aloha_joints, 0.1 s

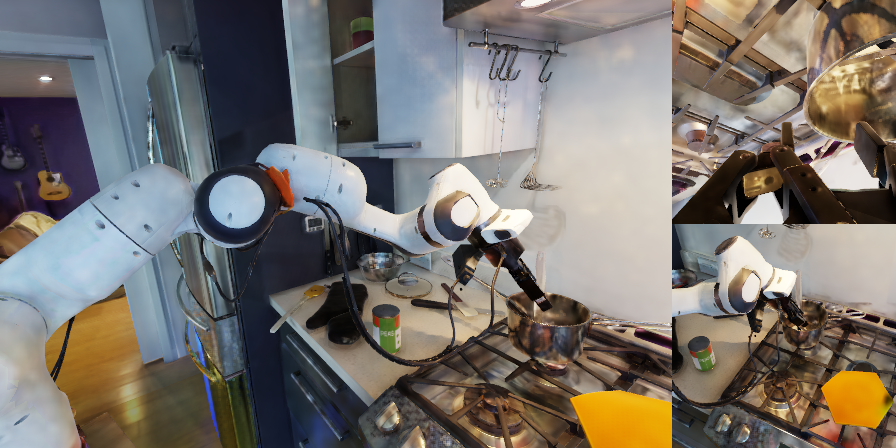R joints -17 56 -20 -59 -11 140 50, 752 -484 204, 22 -54 -81, 93 37 0, 48. Camera -2 -562 555, 75 62 -24, 62 -78 -7
[-0.305, 0.976, -0.343, -1.021, -0.193, 2.450, 0.869, 0.55]

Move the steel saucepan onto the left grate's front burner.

[-0.308, 0.979, -0.341, -1.019, -0.192, 2.451, 0.859, 0.56]
